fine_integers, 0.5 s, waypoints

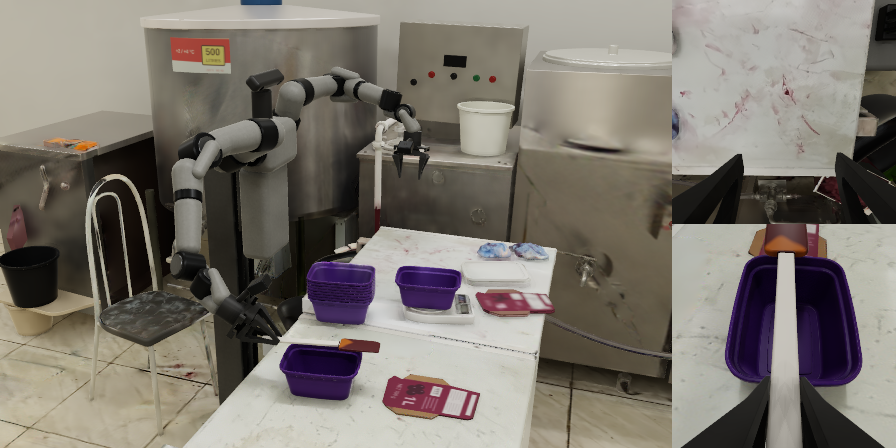R 346 -621 108, 84 14 -53, 18 -98 2, 19. L 430 202 258, 0 -17 -99, -100 -1 0, 59. Base. Camera 899 -1769 830, -32 88 -34, 94 34 0
34585,-62100,10814,-26751,-2530,-14860,1884,43028,20239,25780,21453,-21254,1836,5882,0,0,0

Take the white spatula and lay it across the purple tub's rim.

34741,-61594,7956,-26651,-2469,-14787,0,43029,20217,25787,21437,-21285,1862,6008,0,0,-5
